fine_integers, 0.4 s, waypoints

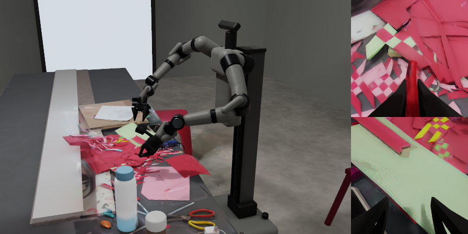R 428 -269 90, 35 53 -77, 81 -59 -4, 51. L 537 196 89, 59 -39 -71, -57 -82 -1, 13. Camera 913 1701 841, -32 -88 -34, -94 34 0
42829,-26858,9020,-23908,-11947,-8331,5101,53743,19637,8932,25932,-8177,10767,1301

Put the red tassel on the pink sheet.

51471,-20752,8479,-27011,-5841,-9509,5224,52870,33387,7839,26193,-7468,10810,981
